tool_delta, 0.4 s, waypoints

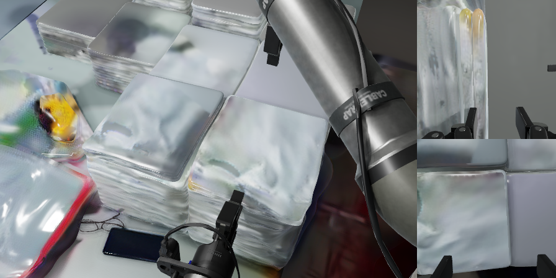R 142 533 685, 0 100 0, 41 0 91, 87. L 56 716 446, 35 0 94, 0 -100 0, 44. Camera 971, 0 76 65, 100 0 0

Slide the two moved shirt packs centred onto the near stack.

R500500500500500500501 L498500480500499500540
